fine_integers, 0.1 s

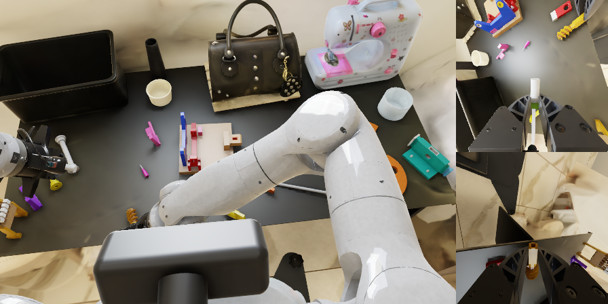R 281 175 21, 11 54 -84, -27 83 49, 14. L 409 327 151, 37 -17 -91, -88 25 -40, 14. Camera 0 -27 856, 51 -4 -86, -7 -100 0
28070,17542,2102,-3451,28313,8049,1413,40922,32652,15147,-17243,23250,-5375,1393

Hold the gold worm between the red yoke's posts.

28097,17522,2622,-3451,28313,8049,0,40917,32633,15147,-17231,23268,-5380,0
